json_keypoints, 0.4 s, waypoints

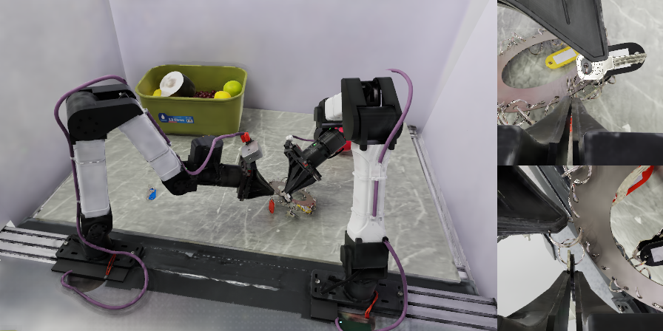R 213 -129 102, -45 70 -56, 18 -54 -82, 4. L 209 -82 96, 28 -94 -20, -96 -29 1, 2. Camera -452 -143 705, 77 14 -62, 17 -98 0
{"right": {"points": [267.7, -212.6, 168.7, 211.2, -122.7, 111.6, 215.3, -135.6, 92.1]}, "left": {"points": [174.9, 30.7, 119.4, 197.9, -85.2, 95.7, 219.2, -78.8, 95.5]}}

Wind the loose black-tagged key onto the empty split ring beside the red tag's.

{"right": {"points": [267.4, -214.6, 168.8, 211.7, -126.1, 109.0, 215.3, -137.1, 92.7]}, "left": {"points": [174.9, 30.7, 119.3, 198.9, -84.9, 95.6, 218.1, -79.1, 95.4]}}
